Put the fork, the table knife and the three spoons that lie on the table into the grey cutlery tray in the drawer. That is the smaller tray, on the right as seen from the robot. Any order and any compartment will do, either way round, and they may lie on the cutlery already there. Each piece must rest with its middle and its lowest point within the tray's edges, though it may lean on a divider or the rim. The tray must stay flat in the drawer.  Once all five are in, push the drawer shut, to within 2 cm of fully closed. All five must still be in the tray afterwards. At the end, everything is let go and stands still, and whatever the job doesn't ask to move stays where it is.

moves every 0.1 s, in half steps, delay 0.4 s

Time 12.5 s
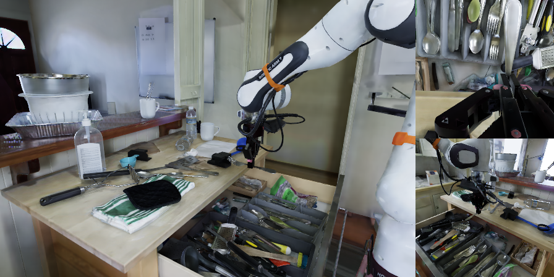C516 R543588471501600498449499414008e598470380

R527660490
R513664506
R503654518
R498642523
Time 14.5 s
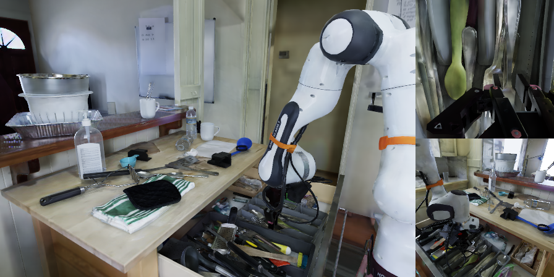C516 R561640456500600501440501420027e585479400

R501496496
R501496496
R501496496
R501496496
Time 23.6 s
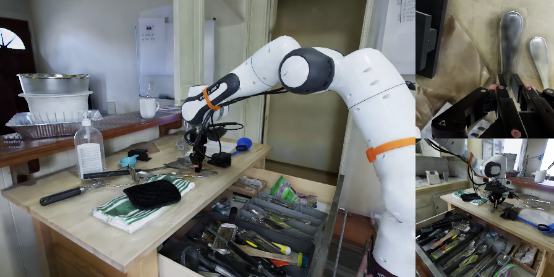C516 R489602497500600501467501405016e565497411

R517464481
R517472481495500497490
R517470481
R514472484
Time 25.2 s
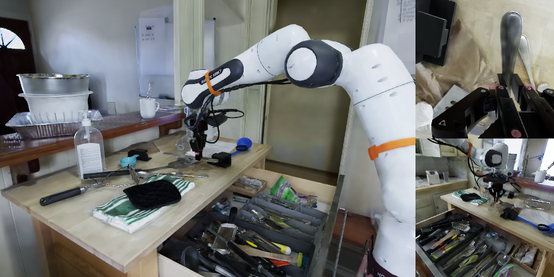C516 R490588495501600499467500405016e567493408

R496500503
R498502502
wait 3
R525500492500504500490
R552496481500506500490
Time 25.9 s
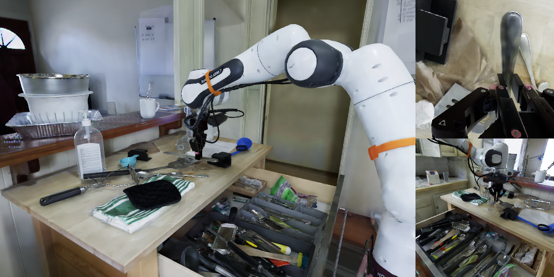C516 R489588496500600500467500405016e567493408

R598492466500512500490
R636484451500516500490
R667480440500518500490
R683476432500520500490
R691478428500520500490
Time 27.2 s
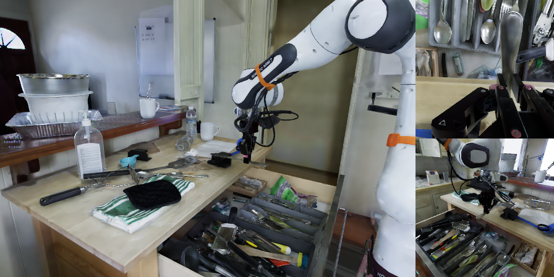C516 R542586483501600499450499413016e593473388

R632598476502510502490
R595630485502508502490
R563652492
R535666500
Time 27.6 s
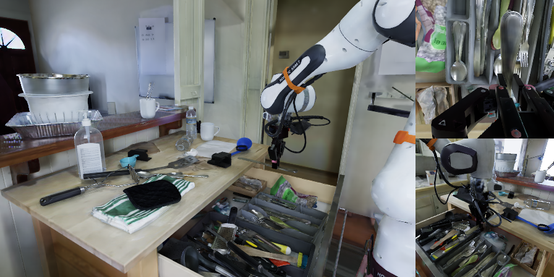C516 R568591478501600499444499417016e602470380

R518674509
R511660516
R508646523
R504618526
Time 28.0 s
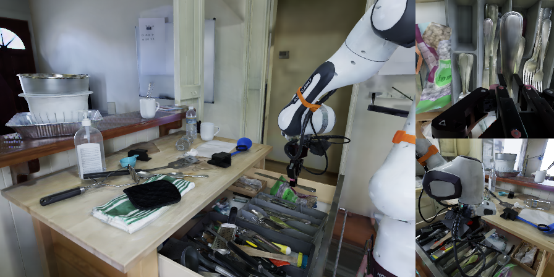C516 R583609473500600500442500419016e603471383

R503594530
R499562533
R499540533
R497522531502502502516
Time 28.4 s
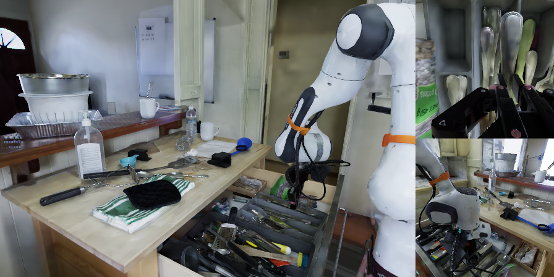C516 R585633471500600499441500419016e595477400

R497512529502502502516
R496508525500504502516
R495510519498504502509
R494512513
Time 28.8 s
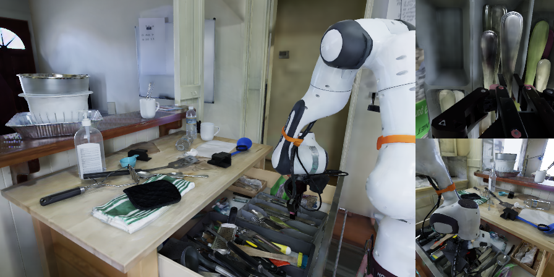C516 R586640471501600499442500419016e591482407

R496512513
R498510514
R500508512
R501504506
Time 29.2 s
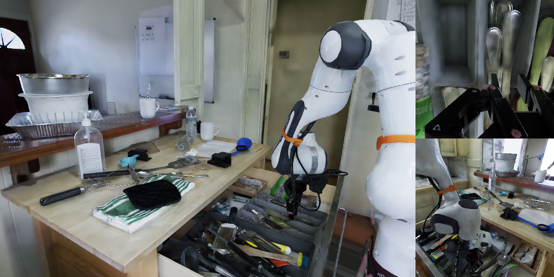C516 R586640473500600501441501419032e591482408

hold
hold
R500496498
R500496498
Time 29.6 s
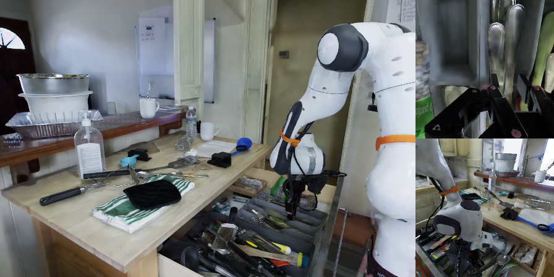C516 R585642475500600501440500420032e591483410

R500496498
R500496498
R500496498
R500496498
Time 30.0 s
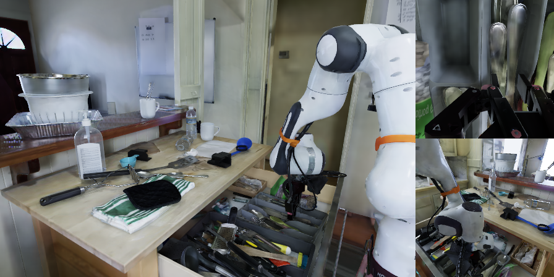C516 R585642475500600500440500420032e591484410

R500496498
R500496498
R500496498
R500496498
R500496498
R500496498
R500496498
R499498496
hold
R501500496
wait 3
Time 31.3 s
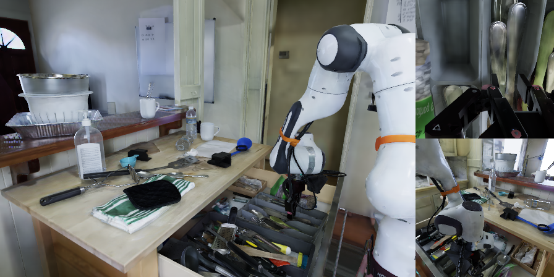C516 R585642475500600500440499420032e591483410

R500472500
R500446502
R481400497502496498500
R466364493502494498500
R424352480502490500500
R390352471502486500500
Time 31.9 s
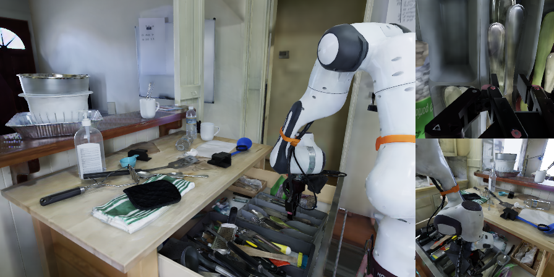C516 R585641475499600499440499420032e591482408

R369366465504482499500
R360378464504480499500
R359388466504480499494
R360390472504480497494
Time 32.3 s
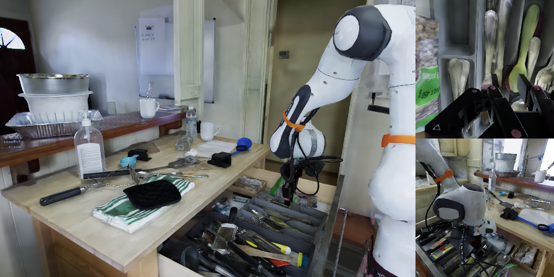C516 R579624475499600499445499417032e595476396

R354398485504480497495
R347406495504480497500
R337426508504480497500
R329446518504480497500
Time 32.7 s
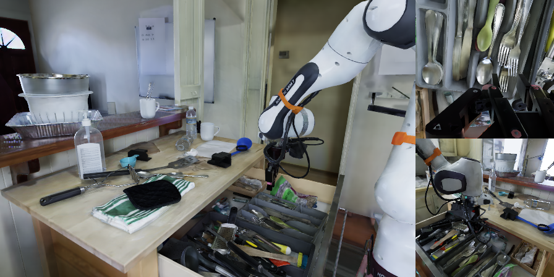C516 R554603468497600500457499410026e599470381

R319474534504480497500
R311498545501482496500
R304518554499482496500
R299528561499482496500
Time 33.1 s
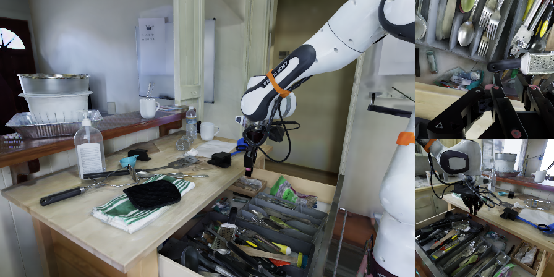C516 R534590465495600502468500405025e598470378

R296532564499482496500
R294532564500482498500
R297532561500482498500
R301532561500480498500
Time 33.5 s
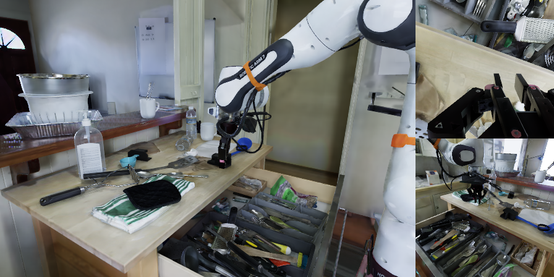C516 R506584467494600503481502402025e587474385

R325542559500484498500
R345552556501486496500
R378562550501492496500
R404566544503494495500
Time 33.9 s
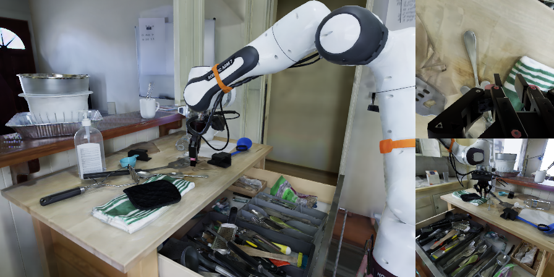C516 R479585472492600502491501400025e572483396

R437556537503498495500
R460542529503498495500
R477530522503500495500
R485522519505500495500
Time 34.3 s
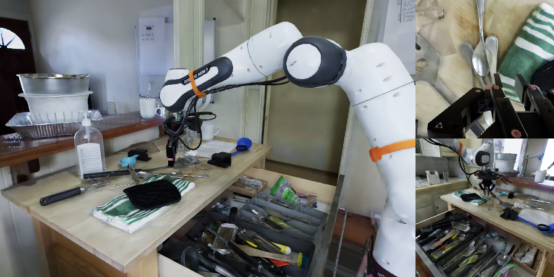C516 R462588476491600501497500400025e561494403

R490522514505500495500
R492524513503500495500
R491526510
R493520507
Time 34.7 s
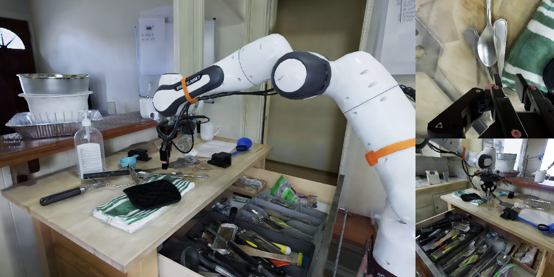C516 R457591478491600500498500400025e556500406

R495510505
hold
R500494500
R502492500
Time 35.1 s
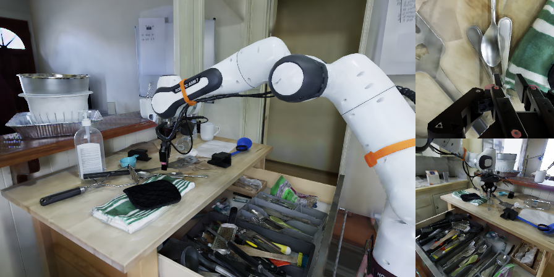C516 R456594479493600501499501400025e555502407

R504496499
R506498499
R506500497
R506500497
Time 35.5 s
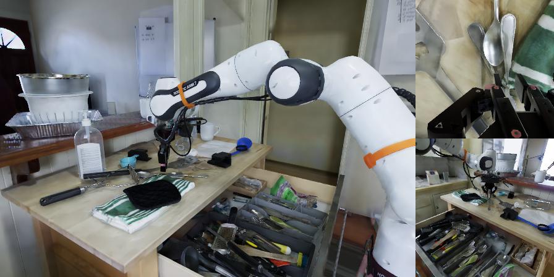C516 R455594480493600502498502400025e554504407

R506500497
R506500497
R506500497
R506500497
R504500497
R504498497
R502496498
R502496498
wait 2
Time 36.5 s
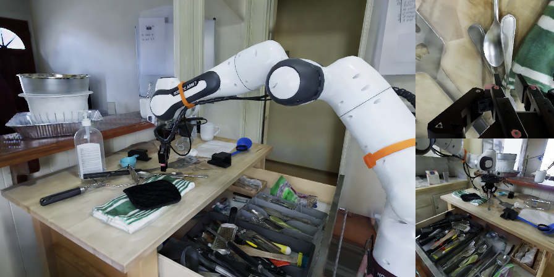C516 R456594480493600502498502400025e554504407

hold
hold
hold
hold
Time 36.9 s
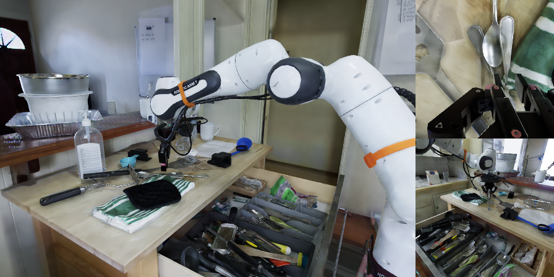C516 R456594480493600502498502400025e554503407

R513498506502500498500
R528496510
R547500513501498494505
R559504513501498492505
R550518506499496492500
R536530500497496494500
R521534494495494495500
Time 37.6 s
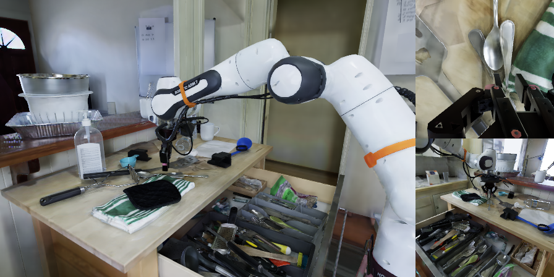C516 R458594480494600502497502400026e555502407

R513536496497494496500
R506528499498494498500
R502524502
R497518507
